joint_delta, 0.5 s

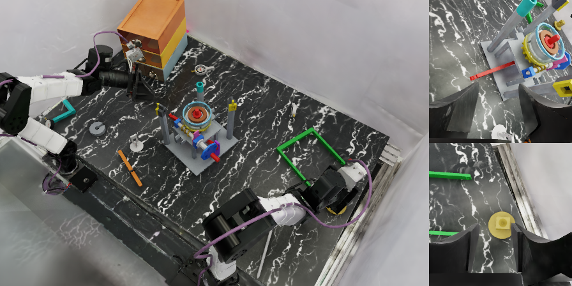R joints -20 92 46 19 -3 -2, 417 -457 118, 85 -27 -46, -30 -95 2, 50. L joints 5 74 36 8 46 -10, 333 204 160, 66 -68 -33, -49 -72 50, 61. Camera -167 -423 1105, 42 31 -85, 60 -80 1

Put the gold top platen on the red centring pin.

R486525484518505510500 L500500500500500500499
